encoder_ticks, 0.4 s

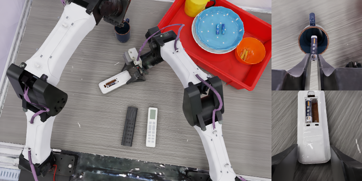R joints 29 157 133 -72 -70 -97, 365 66 20, -49 80 -34, 85 52 0, 49. L joints -20 138 137 -55 0 0, 535 106 146, 53 -20 -82, -35 -94 0, 9. Camera 145 1 756, 22 2 -98, 13 -99 0
2376,3839,3564,1234,1257,950,49,1815,3613,3612,1422,2048,2047,9

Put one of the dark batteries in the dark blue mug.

2375,3840,3572,1221,1275,954,35,1817,3638,3594,1436,2048,2049,0
